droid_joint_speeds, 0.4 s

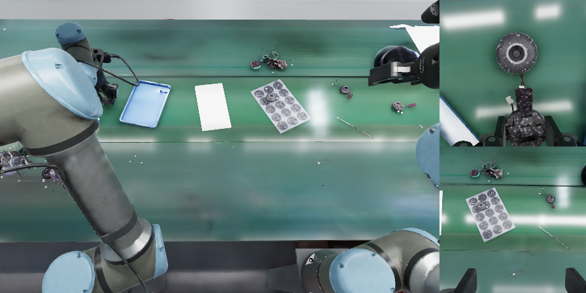R joints -72 -54 -112 -78 83 15, 375 -372 433, 49 1 -87, 2 -100 0, 88. L joints -69 -121 -99 -52 92 26, 622 422 29, 0 1 -100, -9 -100 -1, 41. Camera -2 2 872, 45 -1 -89, -1 -100 1

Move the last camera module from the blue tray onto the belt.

[0.00, 0.00, 0.00, 0.00, 0.00, 0.00, 0.00, 0.00, -0.01, 0.00, 0.01, 0.00, 0.00, 0.65]
